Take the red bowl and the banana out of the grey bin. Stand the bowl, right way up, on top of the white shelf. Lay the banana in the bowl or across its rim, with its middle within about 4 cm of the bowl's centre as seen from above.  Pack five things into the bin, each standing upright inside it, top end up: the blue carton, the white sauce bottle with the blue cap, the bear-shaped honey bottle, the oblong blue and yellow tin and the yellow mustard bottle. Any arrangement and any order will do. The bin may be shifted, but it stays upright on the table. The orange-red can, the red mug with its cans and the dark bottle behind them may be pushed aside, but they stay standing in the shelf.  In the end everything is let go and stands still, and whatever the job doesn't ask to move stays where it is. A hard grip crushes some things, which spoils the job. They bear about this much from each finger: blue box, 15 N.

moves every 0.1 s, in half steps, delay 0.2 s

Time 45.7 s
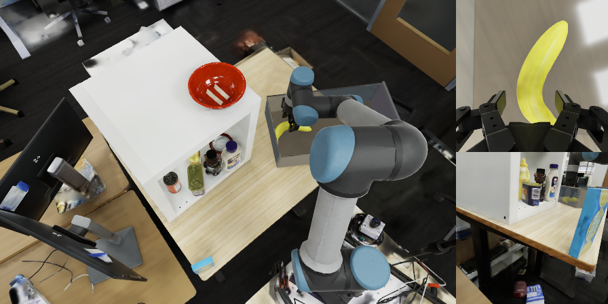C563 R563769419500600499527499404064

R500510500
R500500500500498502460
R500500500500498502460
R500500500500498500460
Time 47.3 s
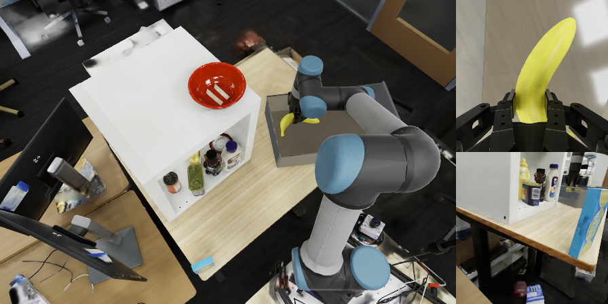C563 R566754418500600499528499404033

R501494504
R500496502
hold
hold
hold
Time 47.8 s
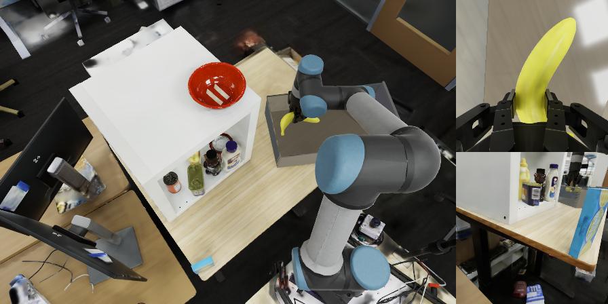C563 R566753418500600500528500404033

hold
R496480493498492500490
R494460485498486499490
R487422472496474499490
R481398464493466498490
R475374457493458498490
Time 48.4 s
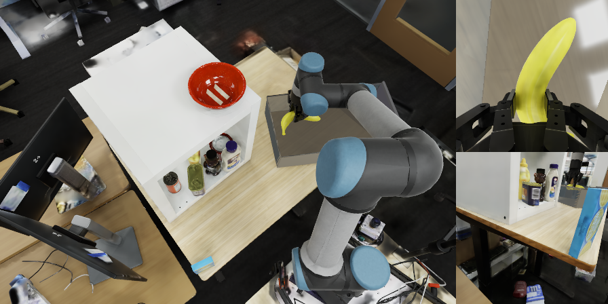C563 R565747416501600498535498406033

R472368453493454496490
R470364452493452496490
R468364452492452494490
R466364453494450493490
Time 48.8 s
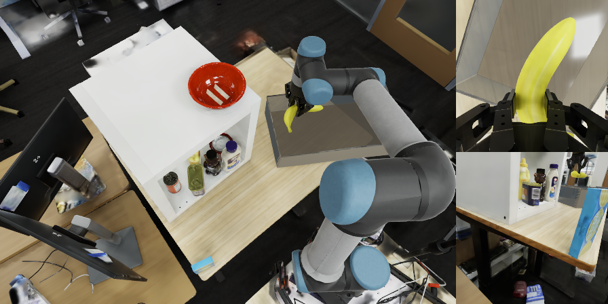C563 R561723407504600494559493420033

R464364453494450493490
R461366452494448493490
R457368453494446491490
R453370452496444491490
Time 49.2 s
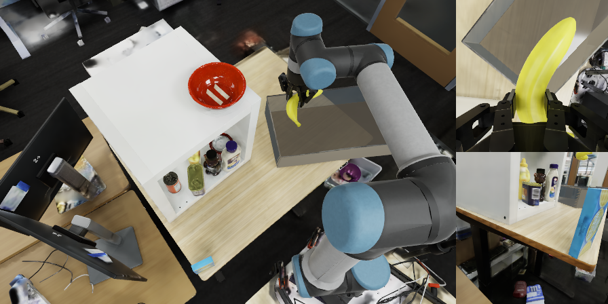C563 R555699399510599492581487442033

R448370455496442491490
R441372455498440490490
R436374456497438488490
R424384459499434486490
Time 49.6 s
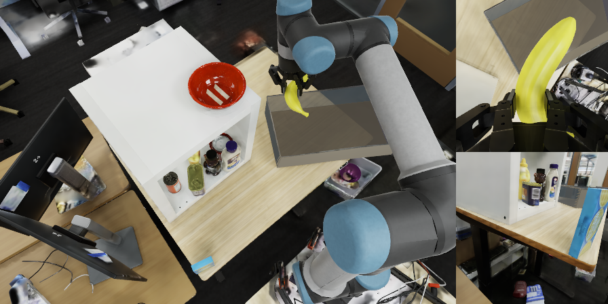C563 R546675390519598495595480475033

R417390463499432486490
R398410470501426485490
R387422474502424485490
R368450483505422486490
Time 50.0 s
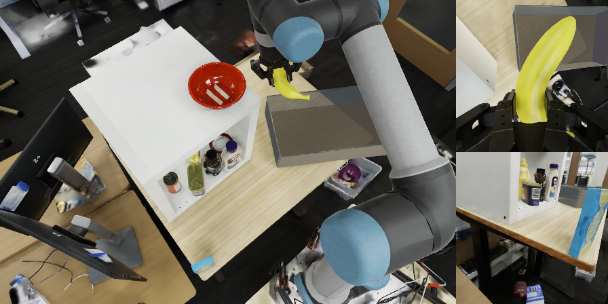C563 R532654383527596505595472517033

R363464488507422486490
R364490492507426488490
R371500493507430488490
R400526494506446492490
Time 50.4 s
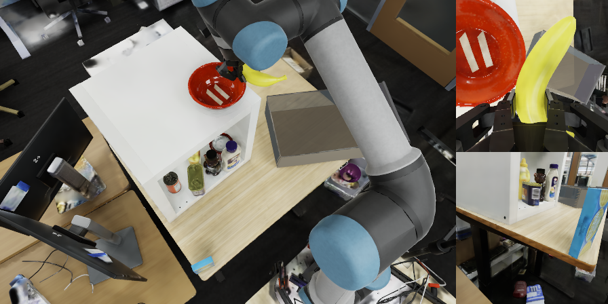C563 R508645380529593523573463557033

R423544496505460495490
R460560497503480497490
R479560497501490498490
R495550497
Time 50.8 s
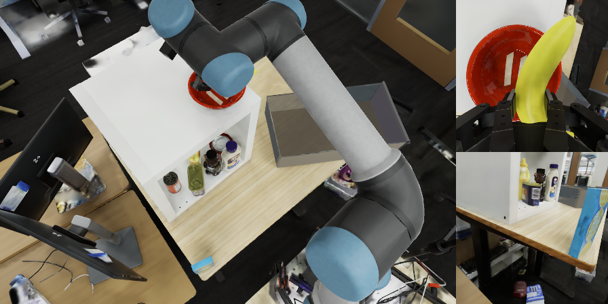C563 R493651380524591534553458574033

R496540499
R498522499
R498510499
R498502499500498500522
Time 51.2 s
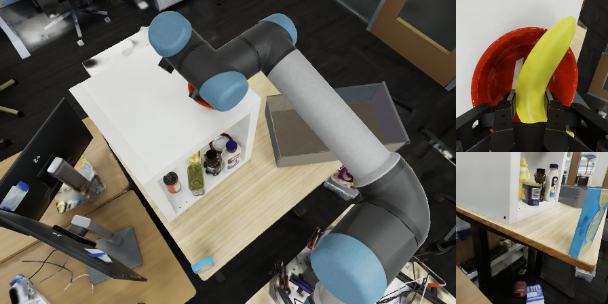C563 R493659380524591535552458574033

R498504499500498500522
R498504499498500500522
R498504499498500500516
hold
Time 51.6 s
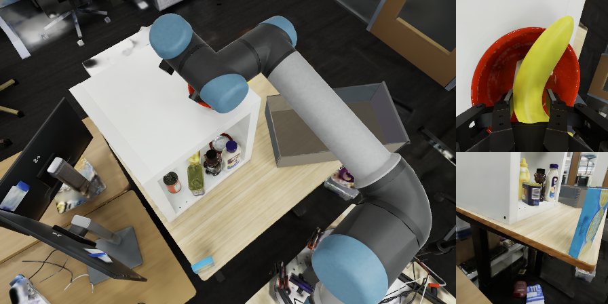C563 R493659379524591535552458574052

hold
hold
hold
R494478491
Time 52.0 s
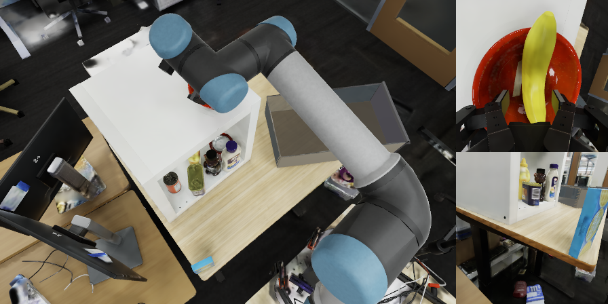C563 R493659379524591534552458575056

R487456483
R480426468
R476414463500502502500
R480420453502508510507
R486436452504514516507
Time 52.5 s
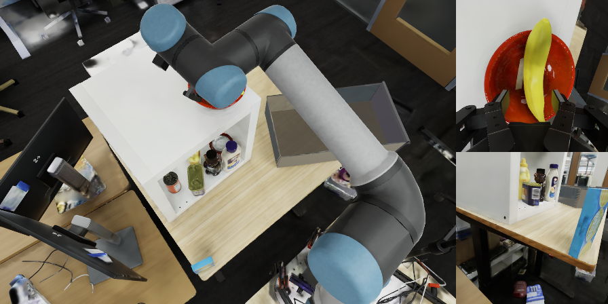C563 R490648374524591534552458574056

R503476444507526527506
R512498441511532536500
R531542433518540549500
R538560429526544553500
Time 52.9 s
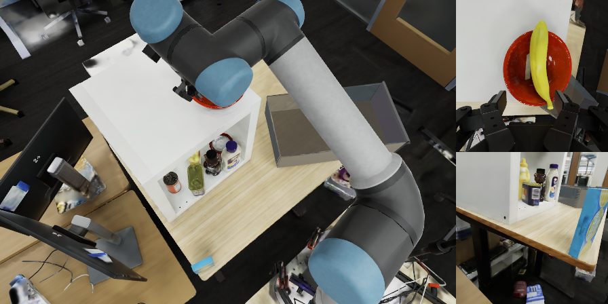C563 R489642365515592535568465565062

R547590424532546556500
R548596426538546554500
R545614431540540546500
R542620438538536538500
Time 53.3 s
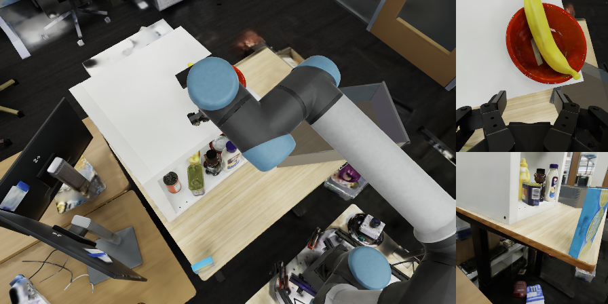C563 R497656352496586551591482537062

R533632451533526527500
R527636460528520522500
R518642483524514513500
R516644498519514510500
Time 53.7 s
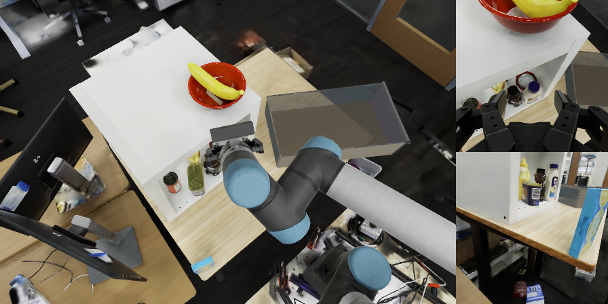C563 R503679342491571570599496517062

R509634529514510507500
R503624547510508506500
R499588556507504502500
R499562548
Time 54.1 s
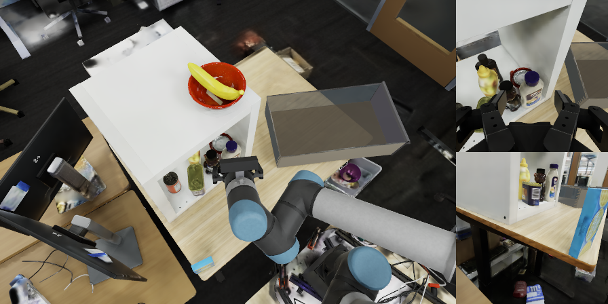C563 R505703346492563578600500510062

R500526527
R500514510
R502504500
hold
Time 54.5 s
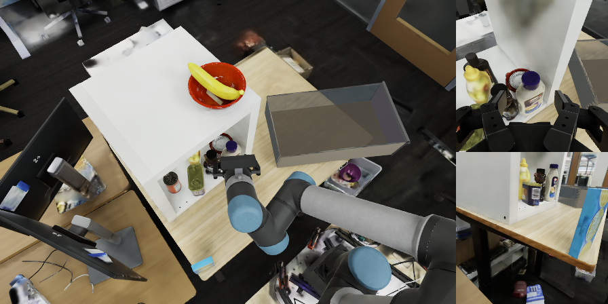C563 R505711352493561579600500509062

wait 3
R498518519
R497532538
R494554567
R493566580
R494562576
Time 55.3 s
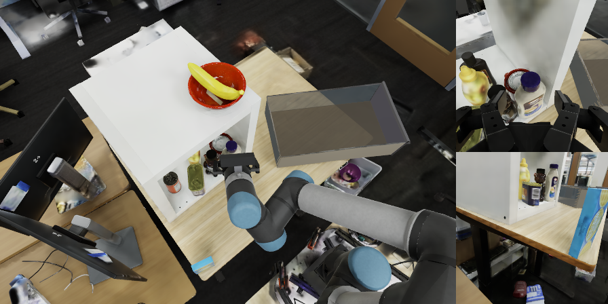C563 R504716357493561579600500509062

R494548561
R495532545
R495526538
R497512521
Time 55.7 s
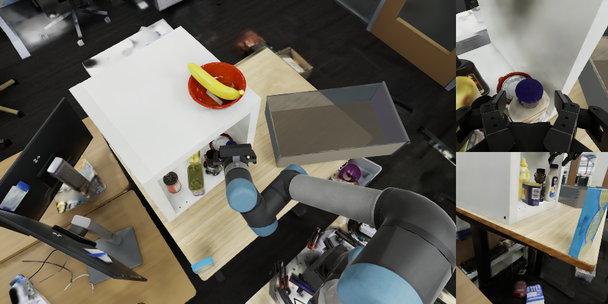C563 R503726369493562578600500509062

R497504511
R497498505500498500460
R497498505500498500460
R499498504500500500460
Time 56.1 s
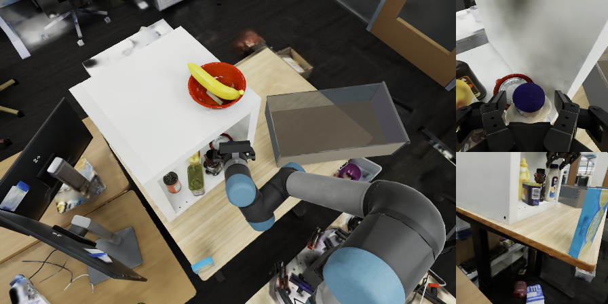C563 R503728372493562578600500509061

R499496502500500500460
R504496499500500500461
R509494496500500500461
R516488488500500500461
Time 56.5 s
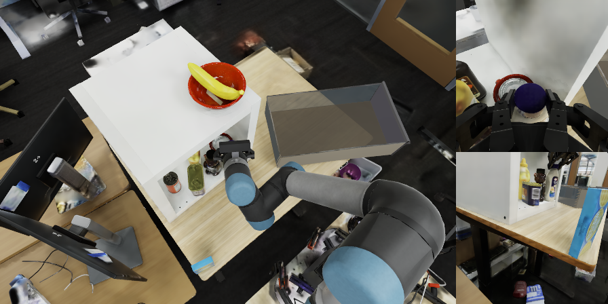C563 R503728372493562578600500509038

R517484484
R516480480
R515482478
R511488485
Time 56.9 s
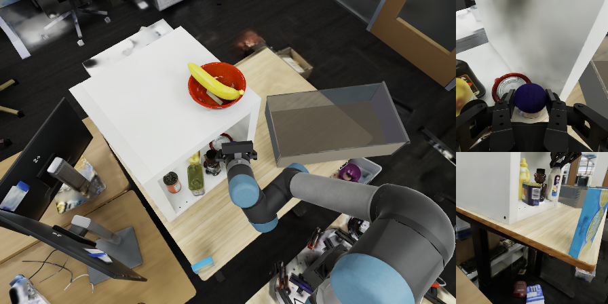C563 R506726369493562578600500509038

R504494493
hold
hold
R511480487
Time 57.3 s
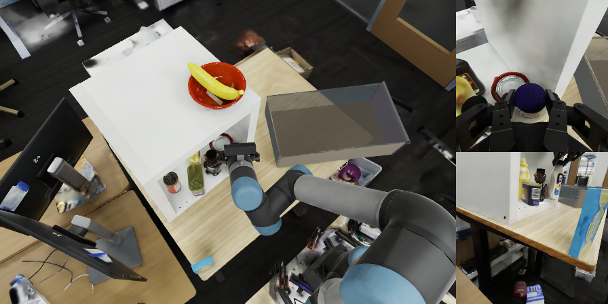C563 R507724368493562578600500509038

R523460476
R551426465
R569406462
R594398479
R603404499502498501490
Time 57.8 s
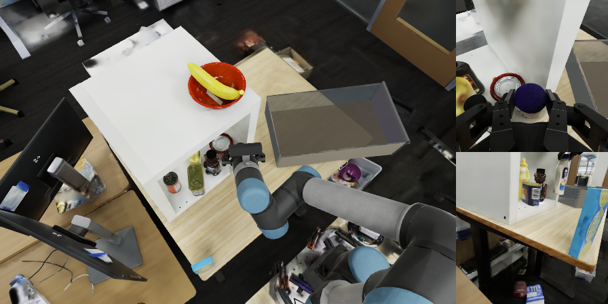C563 R514713362493562578600500509038

R614424538
R618440560500496502490
R616462585500496500490
R612474594500494500490
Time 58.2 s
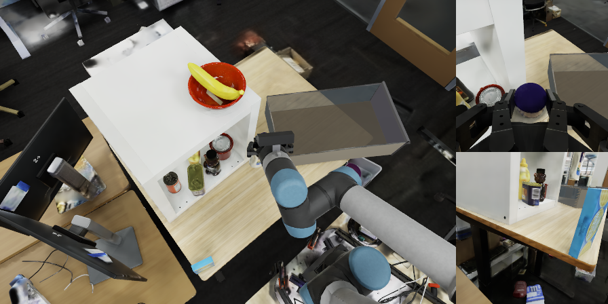C563 R533698367491561578599500511038

R603488607
R600492611500494500490
R581506618
R569518621500494500490
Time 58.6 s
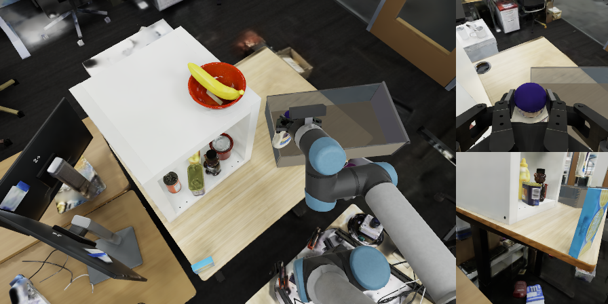C563 R553695385489562578599501514038

R538546614
R522564604
R503592580502498500490
R501608562
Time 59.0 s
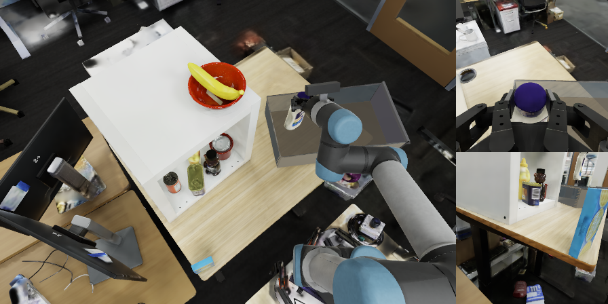C563 R562702406487562577599501516038

R500620535
R499622523
R500602510
R499582504
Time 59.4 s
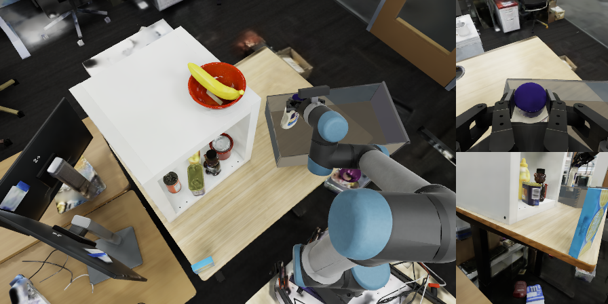C563 R562723414487561578599500517038

R500554500
R500542498
R500522500
R500512498
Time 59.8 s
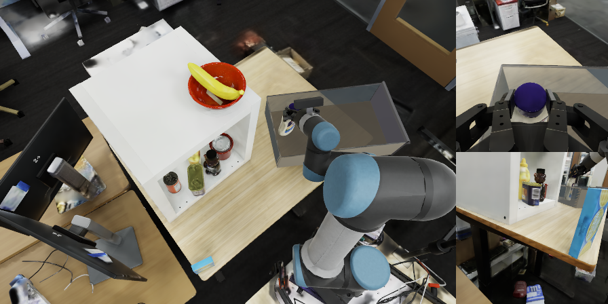C563 R562734415487561578599500517038

R500504500498498500519
R500504500498498500519
R500502500500500500519
R500500500502500500513
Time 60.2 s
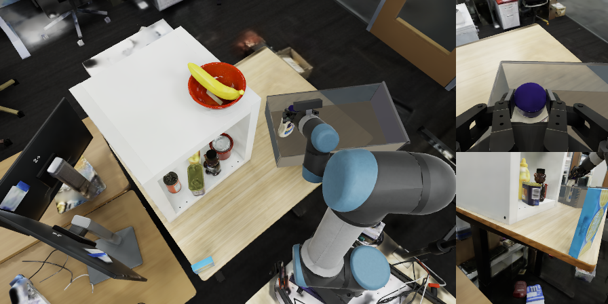C563 R562736415486562577598501518044

hold
hold
hold
hold
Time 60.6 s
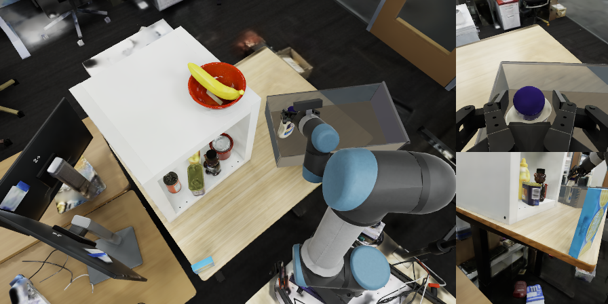C563 R562736415486561578598500518057

hold
R504488483
R506474466
R503460444498500500500
R496458435498498500500
R472464420498494499500
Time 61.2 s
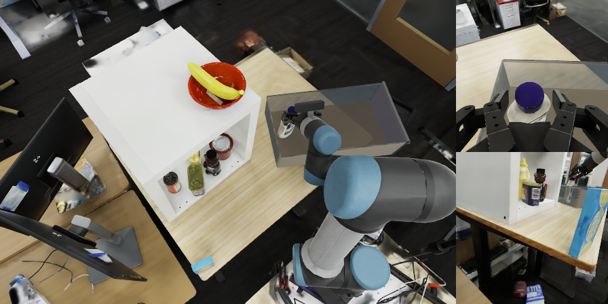C563 R562732410486562577598501518057

R450472414498488499500
R425476405498486499500
R416476401498484500500
R405476400498484500500
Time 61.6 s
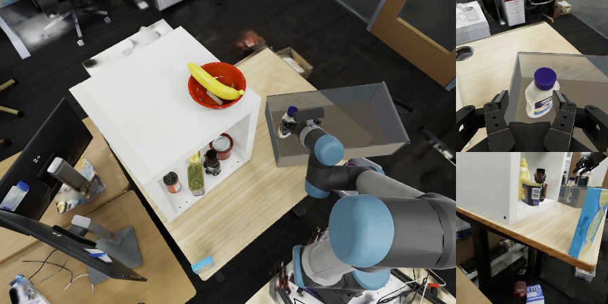C563 R555727395482563575597500523057

R402478403498484499500
R397476408498484499500
R394478411498484499500
R391476416498484500500
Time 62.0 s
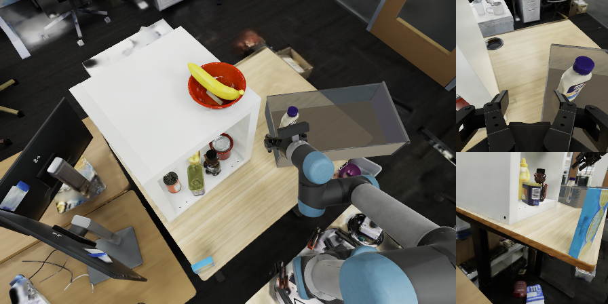C563 R537723377475565572595500533057

R388476421498486499500
R385474427498486499500
R382474430498486499500
R386478438500486500500
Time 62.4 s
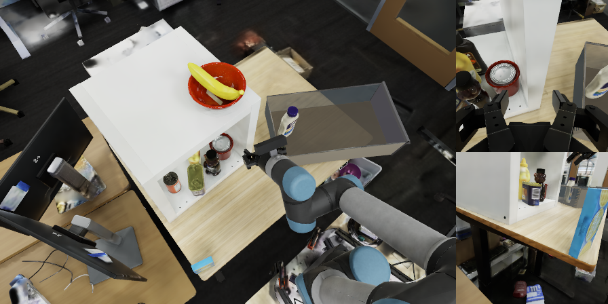C563 R517720362469566568591500541057

R392480444500488500500
R418484460500490500500
R439486472498492500500
R470492487
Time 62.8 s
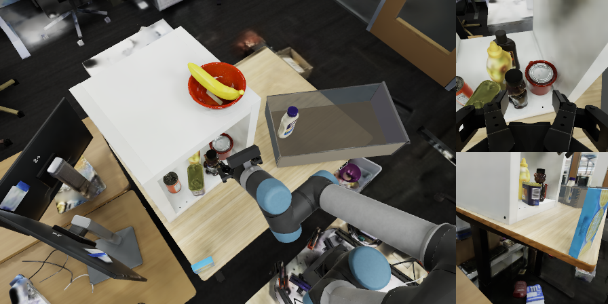C563 R498717352464567565587500549057

R486494495
hold
R498496500
R498496500
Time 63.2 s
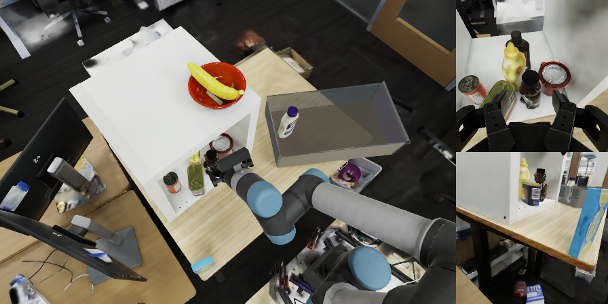C563 R494716350462567564586501550057

R498496500
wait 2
R490514517
R481532531
R468556555
R461568565
R464564562
R471552550
